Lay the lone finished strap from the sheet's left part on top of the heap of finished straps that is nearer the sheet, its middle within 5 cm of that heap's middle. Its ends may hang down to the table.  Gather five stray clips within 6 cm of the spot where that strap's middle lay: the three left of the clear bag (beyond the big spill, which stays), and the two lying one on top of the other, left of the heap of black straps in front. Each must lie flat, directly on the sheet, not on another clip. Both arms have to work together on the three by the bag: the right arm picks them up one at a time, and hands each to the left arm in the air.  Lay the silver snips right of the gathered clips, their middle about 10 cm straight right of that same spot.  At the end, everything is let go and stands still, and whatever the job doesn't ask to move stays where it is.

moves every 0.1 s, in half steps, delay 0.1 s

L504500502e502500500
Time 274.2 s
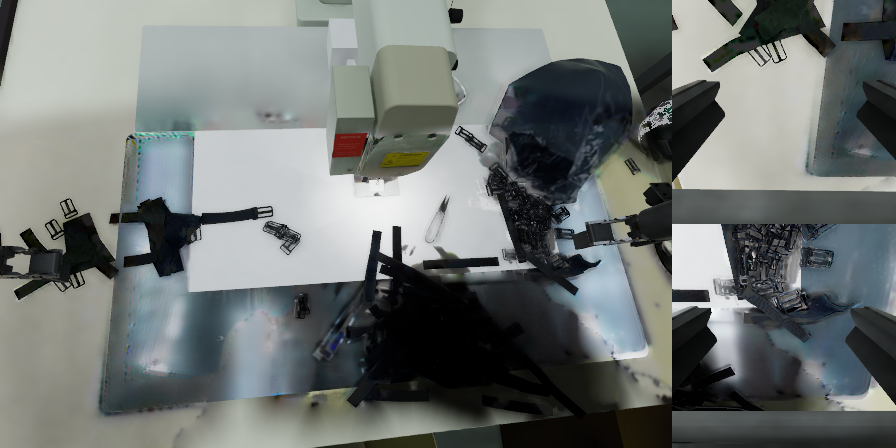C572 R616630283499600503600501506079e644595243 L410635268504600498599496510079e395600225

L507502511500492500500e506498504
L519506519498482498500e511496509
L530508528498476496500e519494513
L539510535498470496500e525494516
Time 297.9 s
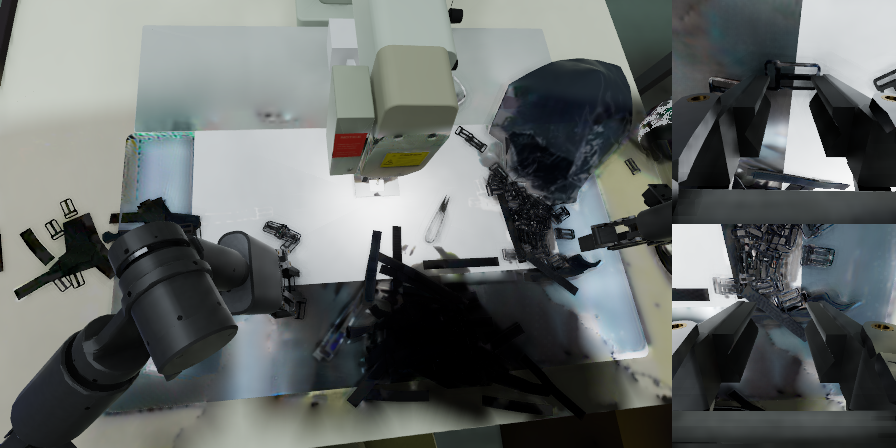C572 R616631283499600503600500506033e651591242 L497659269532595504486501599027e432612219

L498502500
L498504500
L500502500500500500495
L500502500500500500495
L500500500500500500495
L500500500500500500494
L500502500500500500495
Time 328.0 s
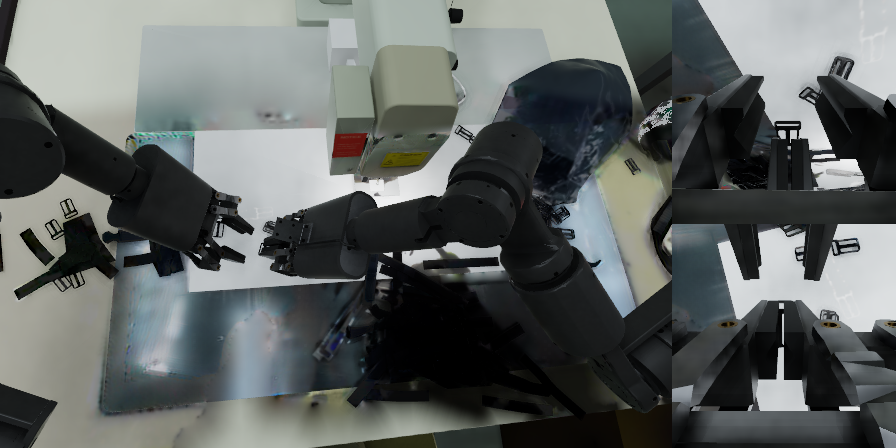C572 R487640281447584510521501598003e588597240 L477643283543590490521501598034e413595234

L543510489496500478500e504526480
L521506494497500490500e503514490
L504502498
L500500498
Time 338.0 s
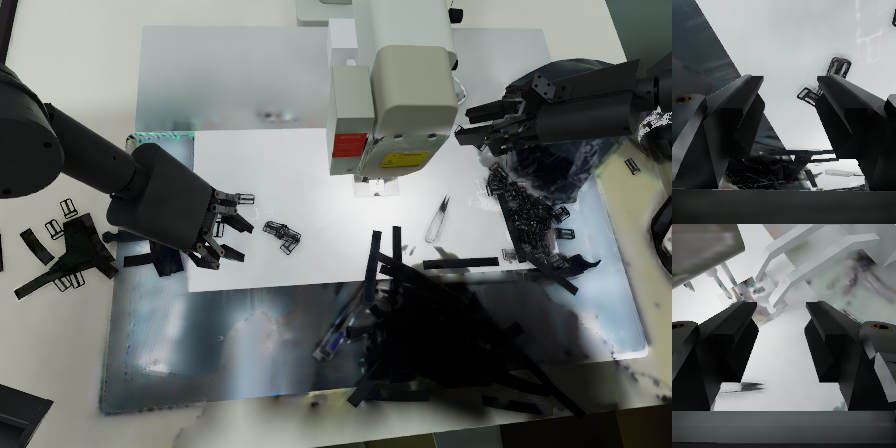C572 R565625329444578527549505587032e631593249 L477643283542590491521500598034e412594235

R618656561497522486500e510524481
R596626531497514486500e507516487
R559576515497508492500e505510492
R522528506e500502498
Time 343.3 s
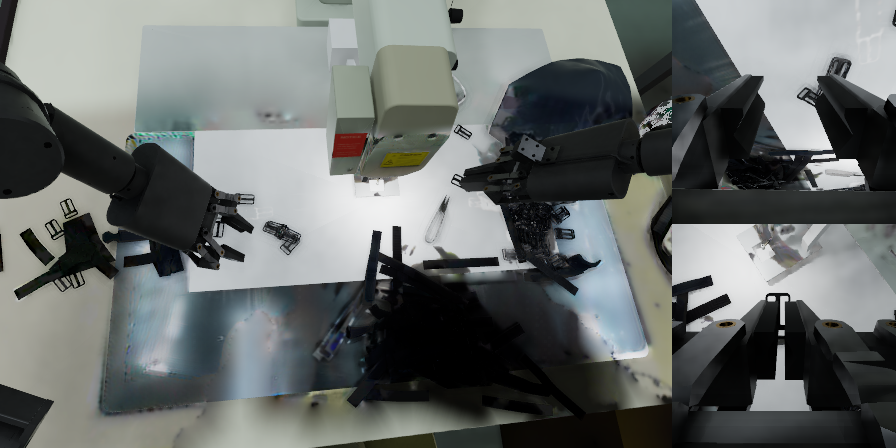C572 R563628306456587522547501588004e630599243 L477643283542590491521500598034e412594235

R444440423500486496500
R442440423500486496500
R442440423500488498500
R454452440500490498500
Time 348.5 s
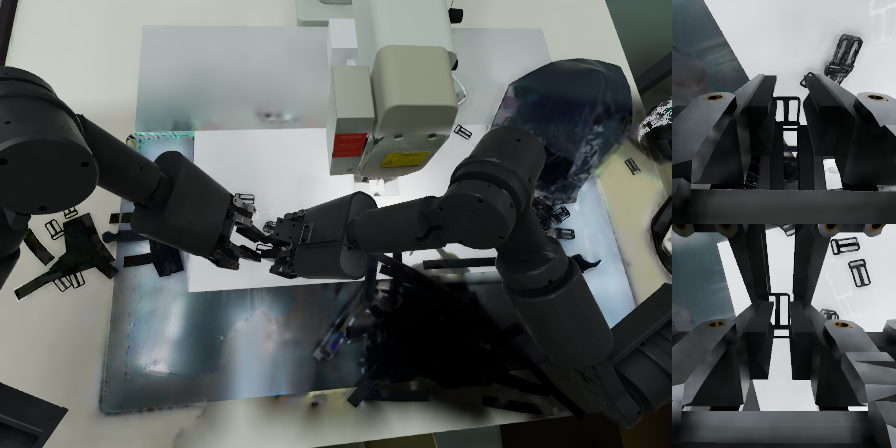C572 R487640281447584511521501598019e584599236 L483644282541591491522500598018e415595235

R500502500500500500505
R500500500
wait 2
R506492498
R514482497
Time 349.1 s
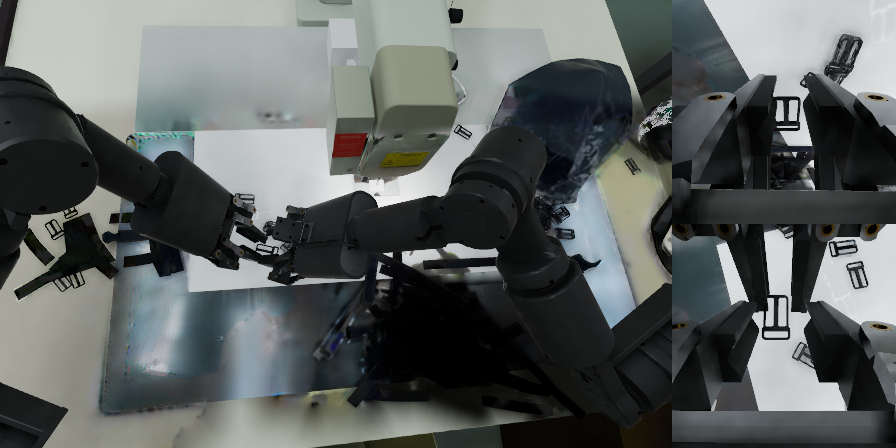C572 R487639281447584511521501598031e585599236 L483644282541591491522500598018e415595235

R534468497
R552458498e542492529
R572450504500500496500e553486536
R588446507
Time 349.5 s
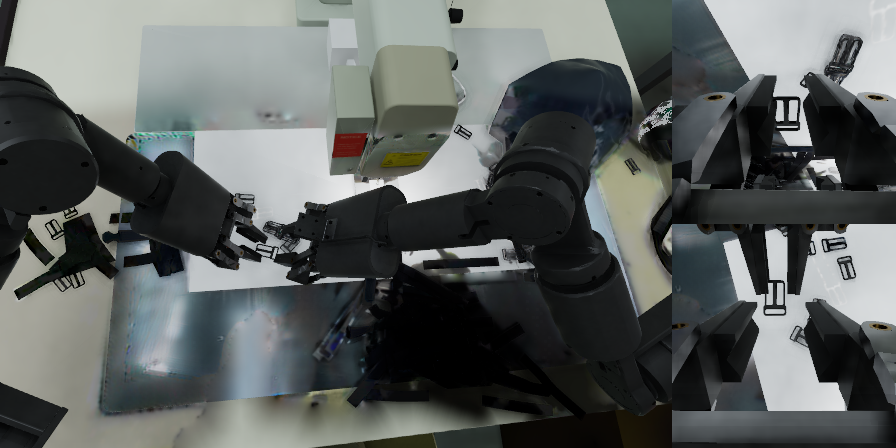C572 R496632281447584511521501598031e590598240 L483644282541591491522500598018e415595235

R592444507
R592446507498500496500
R592446507
R592444507500500496500
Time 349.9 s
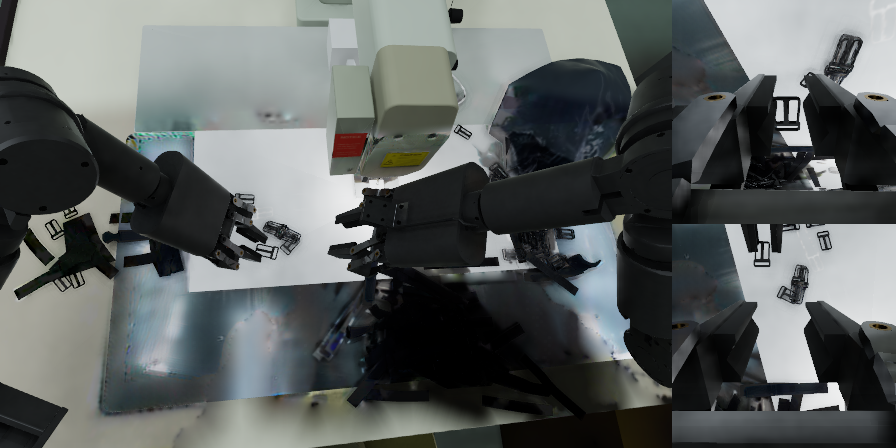C572 R515620282449586510521501598031e600595246 L483644282541591491522500598018e415595235

R592444507
R592442507500500498500
R592444505498500496500
R592444505
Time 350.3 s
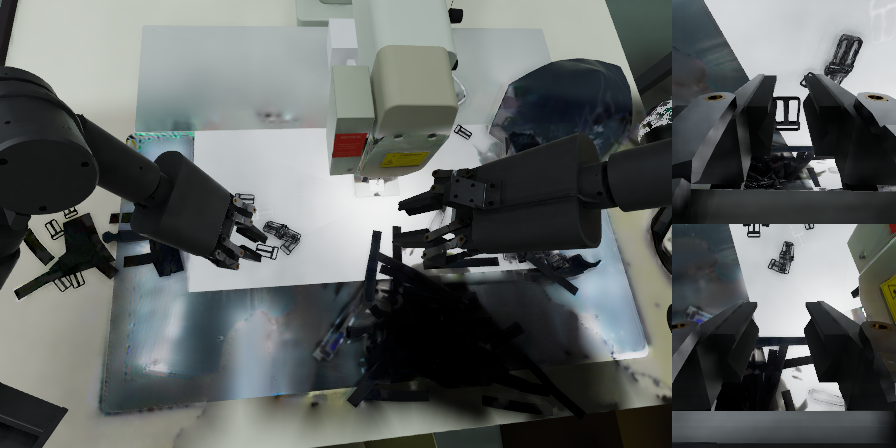C572 R534608283451587510521501598031e610590251 L483644282541591491522500598018e415595235

R590444507500502498500
R592444507500502496500
R572456506
R550470504e545468512
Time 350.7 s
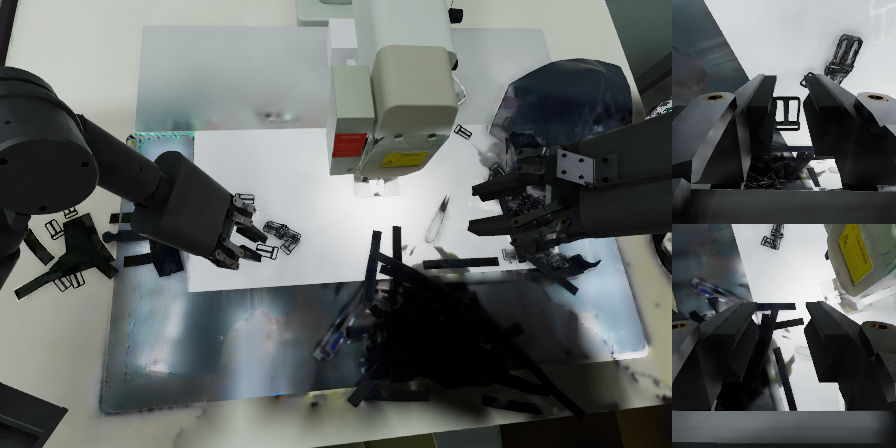C572 R552597284454588510522500598031e619582256 L483644282541591491522500598018e415595235

R524486502e534480507
R510496501
hold
hold
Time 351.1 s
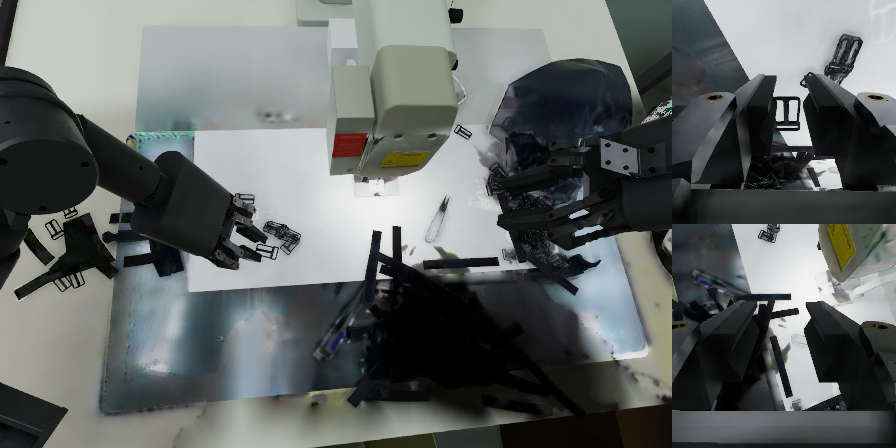C572 R557594285454588510522500598031e624579257 L483644282541591491522500598018e416595235

hold
L495508514500496502500e502496502
L481528543499488508500e505486510
L462550573501480516500e509472519
L445558586504478522500e512466523
L440552578504482522500e512466521
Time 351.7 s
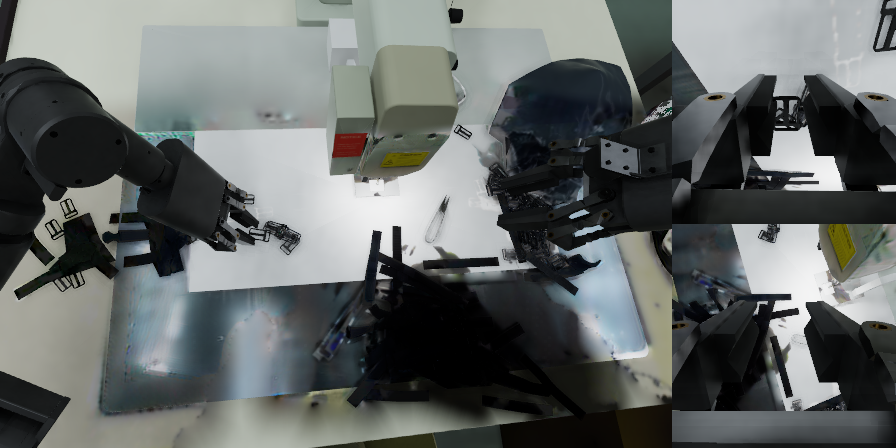C572 R557594284454588510522500598031e624579257 L477652292535594495511502599018e417592237

L456532551503488514500e509476515
L482510521502496506500e504490506
L496502504
hold
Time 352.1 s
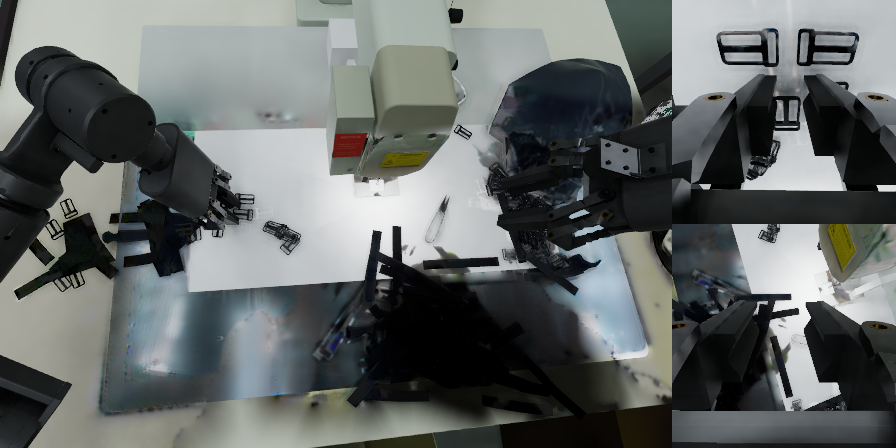C572 R557594284454588510522500598031e624579257 L470658301526596498503501600018e418588240

hold
hold
L500500500500500500514
L500500498500500500512
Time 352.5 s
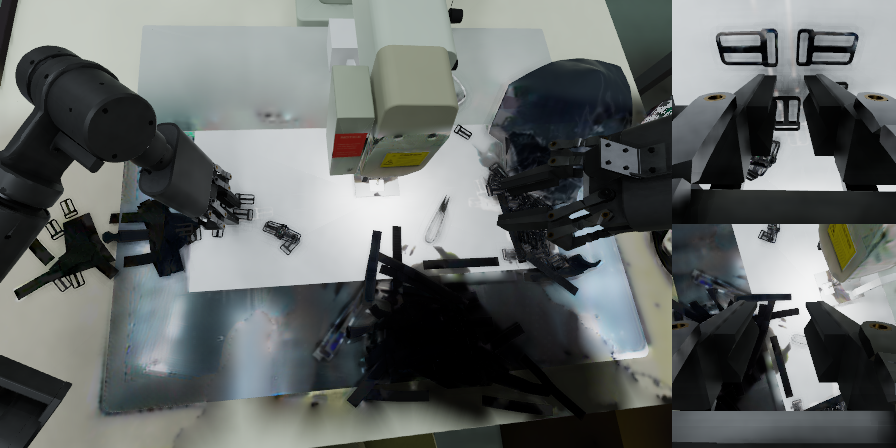C572 R557594284454588510522500598031e624579257 L470658301526596498504501600019e418588240

L500500500500500500509
hold
hold
hold
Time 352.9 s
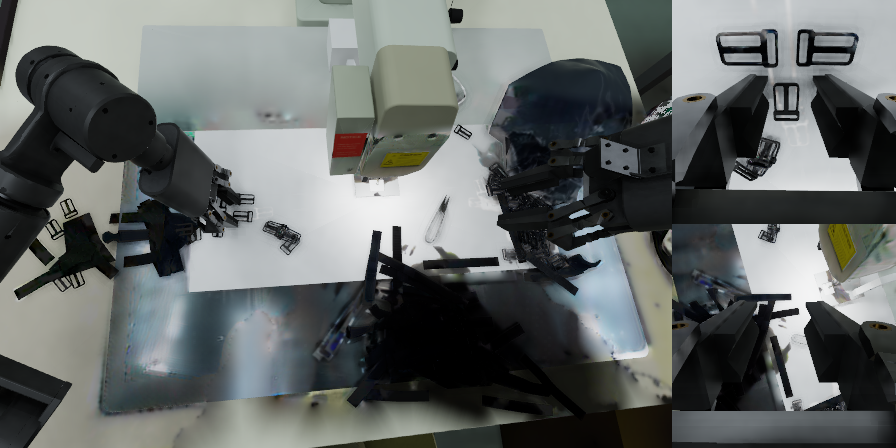C572 R557594284454588510522500598031e624579257 L470658301526596498504501600029e418588240

L502492494
L505484490500502496500
L512470469499510490500
L520458449499514486500
L525454438497516484506
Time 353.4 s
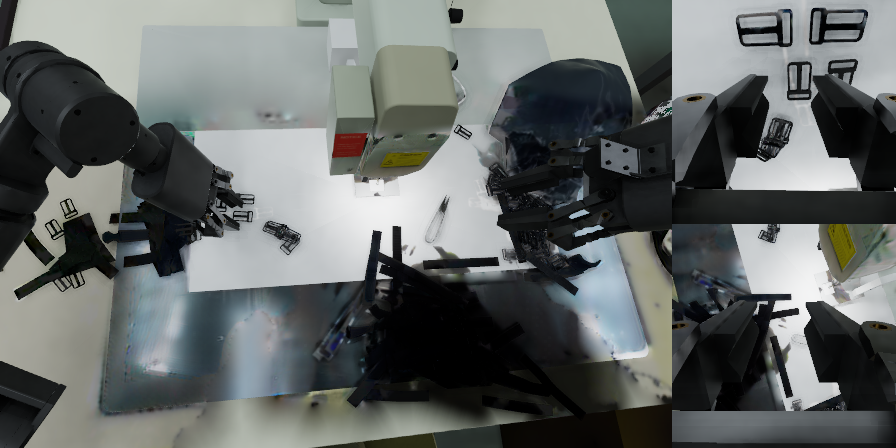C572 R557594284454588510522500598031e624579257 L472652297531595497509500600029e416589239

L525454432497518482506
L520464447497514486506
L513478465497510490500
L507490485498506496500
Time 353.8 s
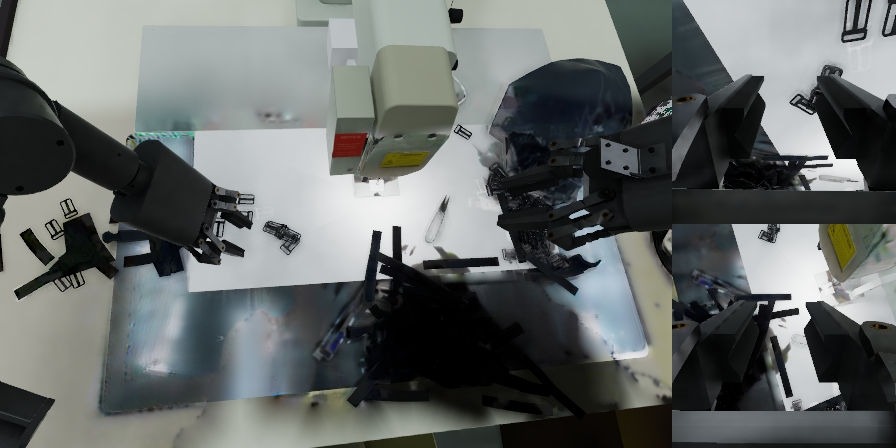C572 R557594284454588510522500598031e624579257 L477644285541591492520500598034e413594235

L502498496
hold
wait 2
R495500508e498500500
R488502529498504506500e498504500
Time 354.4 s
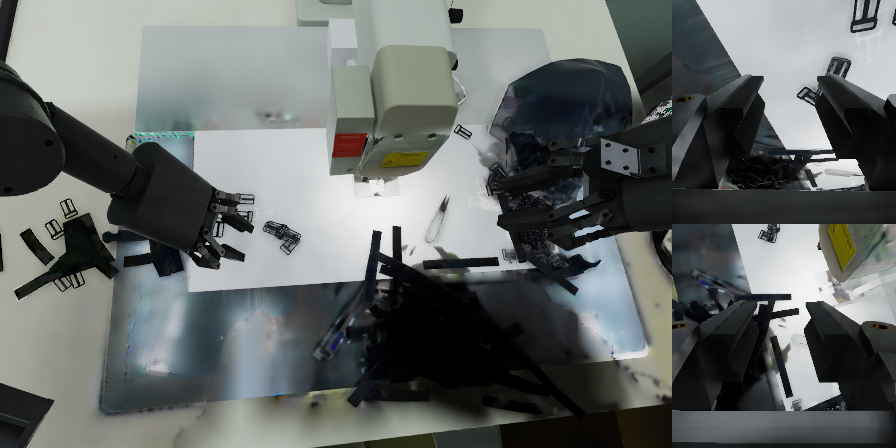C572 R557594285454588510522501598031e624579257 L477643283542590490521501598034e412594235

R481506561497508514500e500510496
R479514593498512520500e500516494
R487530619498518520500e499520492
R501552639499522518500e499520492
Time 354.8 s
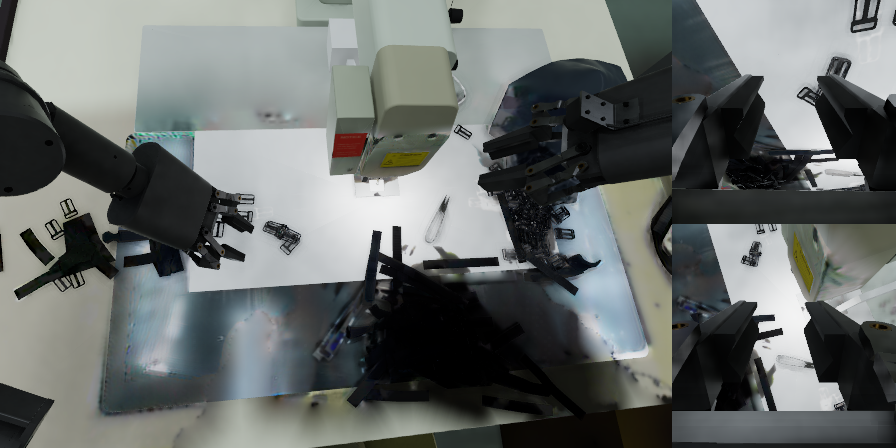C572 R554596300445583512528504596031e624581256 L477643283542590490521501598034e412594235

R521576648501524514500e499522490
R543604644501526508500e499524490
R562630629500526502500e499524488
R576648608500522494500e499522488
